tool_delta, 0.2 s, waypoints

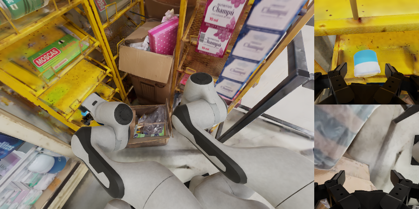R 145 639 299, 1 100 0, 36 -1 -93, 85. L -336 576 324, -70 61 38, 48 0 88, 72. Camera 952, 0 84 54, 100 0 0

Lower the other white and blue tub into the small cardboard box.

R500500500500500500501 L499501511500501500501
